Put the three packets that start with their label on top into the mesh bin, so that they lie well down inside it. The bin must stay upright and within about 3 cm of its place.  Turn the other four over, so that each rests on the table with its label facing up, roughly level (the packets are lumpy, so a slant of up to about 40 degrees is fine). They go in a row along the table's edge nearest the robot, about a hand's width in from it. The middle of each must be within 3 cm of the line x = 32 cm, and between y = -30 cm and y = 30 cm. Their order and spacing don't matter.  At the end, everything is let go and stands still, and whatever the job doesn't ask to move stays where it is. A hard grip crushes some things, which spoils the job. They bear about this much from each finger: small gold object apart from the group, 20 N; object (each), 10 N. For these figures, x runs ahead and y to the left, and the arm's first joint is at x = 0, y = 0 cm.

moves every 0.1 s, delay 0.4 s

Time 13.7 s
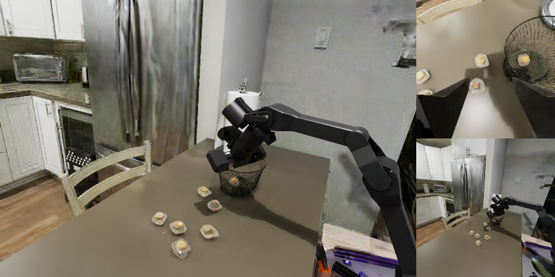C521 R521590424468582548583500555063

R491523495497500498500
R475565483492501494500
R473579478490501493500
R486548486494501495500
R497510498
R500497502
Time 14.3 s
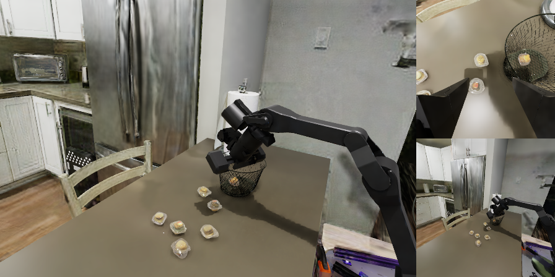C521 R518600421471585545584500555063

hold
hold
hold
R499509501
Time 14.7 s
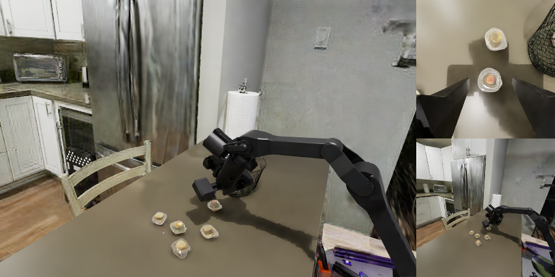C521 R514612417475588540584499554063

R497526504
R497531504499500499500
R499519503
R500503500
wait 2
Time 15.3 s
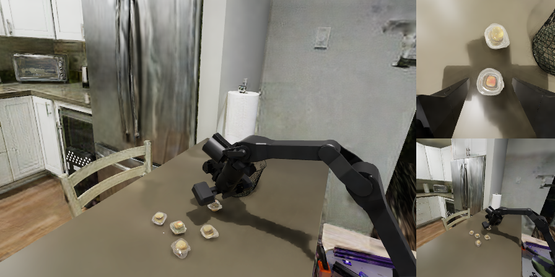C521 R513620418476588540584499554063

hold
hold
R499500500500500500495
R500500500500500500495
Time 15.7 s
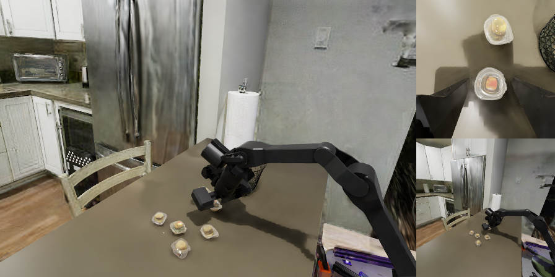C521 R514621418476589540584498554063

R499500500500500500495
R500501500500500500495
R500500500500500500495
R501501500500500500495
R499499500500500500495
